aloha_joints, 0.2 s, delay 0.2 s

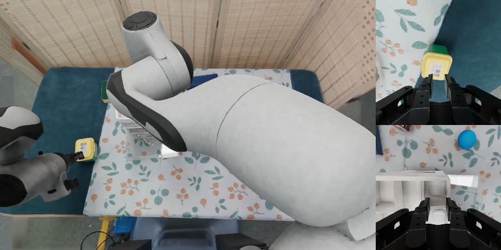R joints 14 13 14 -109 -4 121 72, 538 30 258, 0 -1 -100, -100 -6 0, 26. L joints 56 -5 -32 -146 149 191 -10, 397 363 162, 45 14 -88, -30 95 0, 20. Camera 189 -43 860, 40 -2 -91, -6 -100 -1
[0.980, -0.091, -0.564, -2.557, 2.608, 3.339, -0.179, 0.23, 0.243, 0.227, 0.251, -1.898, -0.076, 2.109, 1.262, 0.30]

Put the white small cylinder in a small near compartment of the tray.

[0.980, -0.091, -0.564, -2.557, 2.608, 3.339, -0.179, 0.23, 0.245, 0.241, 0.248, -1.915, -0.085, 2.144, 1.269, 0.00]
